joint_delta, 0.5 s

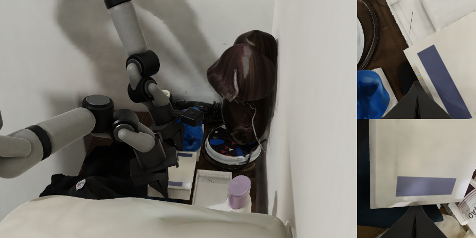R joints -38 38 -66 -112 -47 51 -67, 461 -97 105, 30 -7 -95, 93 23 28, 0. L joints -74 20 -116 -70 111 5 8, 464 99 62, 40 -24 -88, -45 -89 3, 0. Camera 597 -948 934, -10 80 -59, 99 13 0

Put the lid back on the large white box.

R514451526560492482523500 L523460514590468514451500
